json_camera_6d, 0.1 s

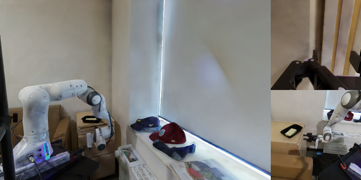R -427 437 1418, -43 -12 90, 1 -99 -13, 63. Camera 543, 1 -99 -13
{"arm": {"position": [-0.427, 0.437, 1.418], "rotation": [-0.904, 0.043, -0.424, 0.013, -0.992, -0.129], "gripper": 0.063}}

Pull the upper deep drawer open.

{"arm": {"position": [-0.433, 0.436, 1.428], "rotation": [-0.903, 0.042, -0.427, 0.014, -0.992, -0.127], "gripper": 0.062}}
